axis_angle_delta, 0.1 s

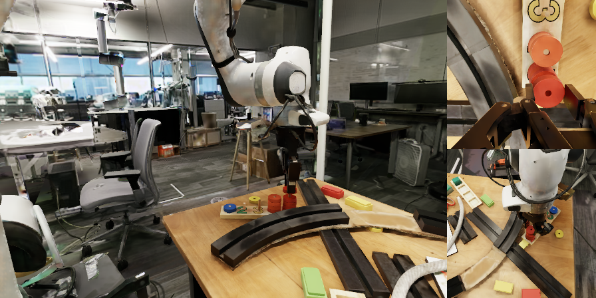R 608 84 86, 0 0 -100, 70 71 0, 35. Camera 83 -277 338, 62 75 -23, 77 -64 -3

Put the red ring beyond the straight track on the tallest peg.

position: 0.0 0.0 -0.4; rotation: -0.33 0.94 -0.07 0.1; gripper: 2.5
